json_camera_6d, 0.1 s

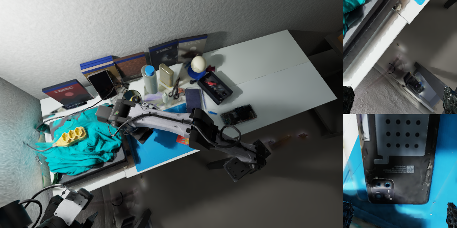R -143 74 742, 3 30 95, 77 60 -21, 90. L -267 285 512, 17 3 98, 86 49 -17, 85. Camera 768, 1 -33 -94
{"right": {"position": [-0.143, 0.074, 0.742], "rotation": [0.632, -0.745, 0.212, 0.774, 0.595, -0.215], "gripper": 0.090}, "left": {"position": [-0.267, 0.285, 0.512], "rotation": [0.484, -0.874, -0.056, 0.858, 0.486, -0.165], "gripper": 0.085}}

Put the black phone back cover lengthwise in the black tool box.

{"right": {"position": [-0.144, 0.072, 0.740], "rotation": [0.630, -0.746, 0.215, 0.777, 0.596, -0.204], "gripper": 0.091}, "left": {"position": [-0.267, 0.285, 0.512], "rotation": [0.484, -0.874, -0.056, 0.858, 0.486, -0.165], "gripper": 0.085}}
